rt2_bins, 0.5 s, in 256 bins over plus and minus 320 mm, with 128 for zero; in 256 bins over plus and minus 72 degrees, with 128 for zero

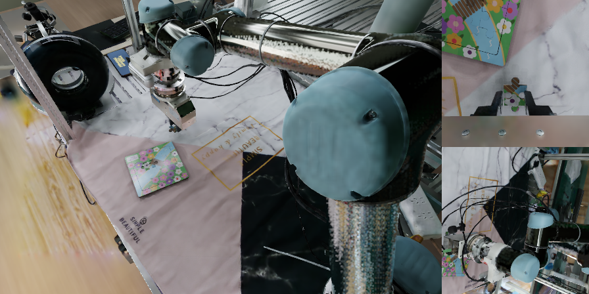R 654 115 42, 0 0 -100, 100 5 0, 28. Camera 128 376 696, 46 -39 -80, -63 -78 3

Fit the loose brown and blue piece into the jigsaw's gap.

0 125 135 127 129 127 168 204
